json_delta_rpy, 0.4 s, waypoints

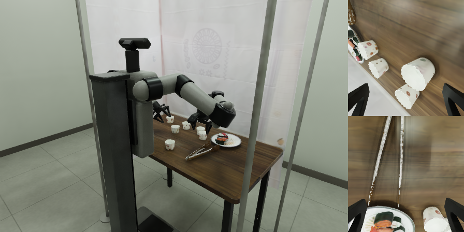R 306 -172 138, 0 4 -100, 0 100 4, 89. L 368 154 109, 19 -66 -73, -4 73 -68, 84. Camera -627 -767 625, 72 61 -34, 65 -76 0

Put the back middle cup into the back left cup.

{"left": {"position": {"x": 115.4, "y": -24.2, "z": 10.7}, "rotation": {"roll": 20.9, "pitch": 12.7, "yaw": 12.5}, "grip": 0.88}}
